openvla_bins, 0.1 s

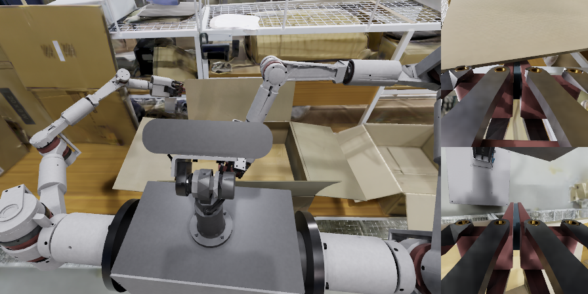R 6 105 620, -33 79 52, -94 -26 -21, 0. L -143 -273 1096, 84 -3 54, -25 87 43, 0. Base. Head 0 47. Camera 981, -3 -71 -70

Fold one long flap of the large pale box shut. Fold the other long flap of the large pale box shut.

128 126 129 128 128 128 0 128 128 125 131 128 130 0 128 128 128 128 128
